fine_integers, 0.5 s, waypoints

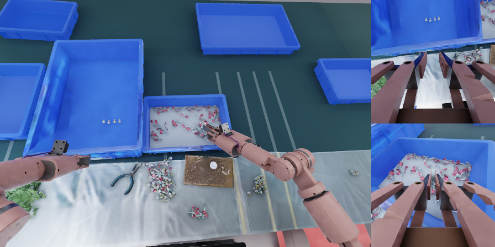R 689 -43 77, 65 40 -64, 40 -90 -15, 7. L 555 364 190, 37 -3 -93, -9 -100 0, 25. Camera 388 105 755, 43 -8 -90, -6 -100 6
68857,-4347,7716,-25603,-4467,-11269,741,55547,36355,18957,30671,-1390,5937,2487

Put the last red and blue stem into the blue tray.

69978,-3628,4803,-25586,-4425,-11229,0,55559,36368,18975,30675,-1386,5951,2618
